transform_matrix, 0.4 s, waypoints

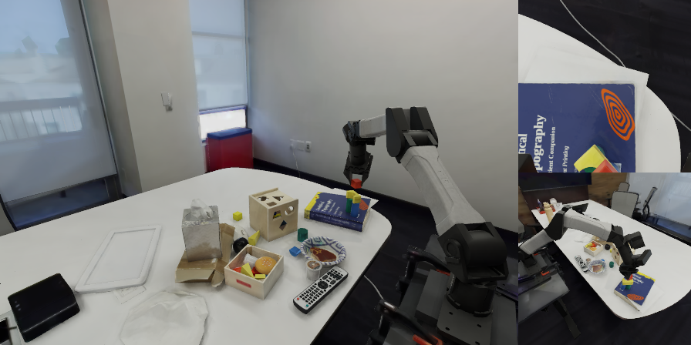R 387 -441 182, 11 -56 -82, -98 -20 0, 37. Camera 42 539 602, 61 -71 -36, -76 -65 -2
matrix: 0.166 -0.980 0.112 0.387 -0.805 -0.200 -0.559 -0.441 0.570 0.003 -0.821 0.182; gripper: 0.037

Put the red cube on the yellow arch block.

matrix: 0.169 -0.979 0.116 0.387 -0.804 -0.205 -0.558 -0.441 0.570 0.001 -0.821 0.163; gripper: 0.026
